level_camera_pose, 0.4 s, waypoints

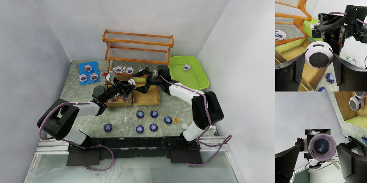R -2 636 464, -91 30 28, 14 87 -47, 87. L -30 636 448, 77 -16 61, 48 -49 -73, 64. Camera 854, 2 85 53, 100 -2 0
R500659366409530528514587453087 L492659362577484561548451427064

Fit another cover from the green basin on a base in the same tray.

R514659362412540525540592495088 L476666340580516558560465428050
